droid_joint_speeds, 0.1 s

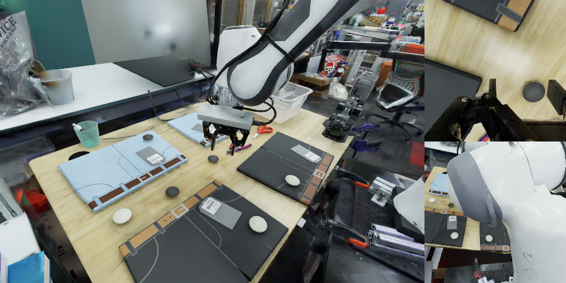R joints 45 26 -30 -125 22 147 71, 544 133 96, 1 -1 -100, 96 28 0, 61. Camera 308 608 481, 42 -71 -56, -83 -55 7

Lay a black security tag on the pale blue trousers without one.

[-0.07, 0.05, 0.00, 0.09, 0.02, -0.04, -0.06, 0.31]
